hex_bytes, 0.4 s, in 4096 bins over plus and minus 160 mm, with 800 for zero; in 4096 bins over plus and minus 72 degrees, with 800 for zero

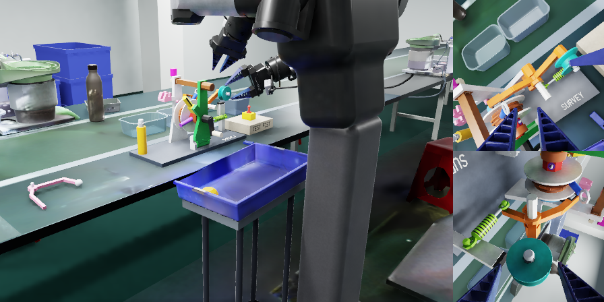R 17 301 1529, -86 44 -24, -34 -86 -37, 63. L -29 206 1436, -41 77 50, 91 32 25, 24. Camera 473, 0 33 94, 100 -1 0

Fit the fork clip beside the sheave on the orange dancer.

7FC8007B6800800800632800800800800800800C24
